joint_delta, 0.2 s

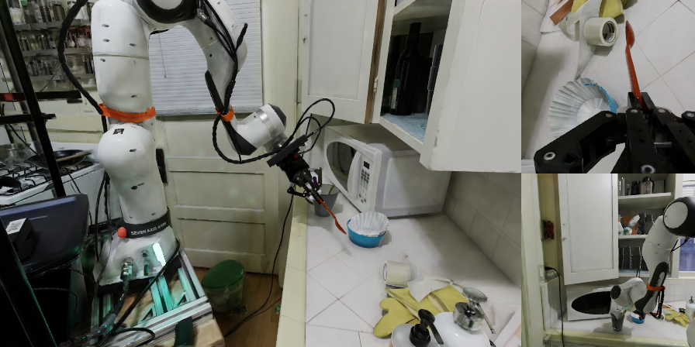R joints -13 5 11 -145 -81 130 8, 467 -164 142, 19 -76 -63, -77 28 -57, 7. Camera -9 -688 500, 44 82 -36, 88 -48 -3

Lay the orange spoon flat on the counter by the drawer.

R476596465501335522528493
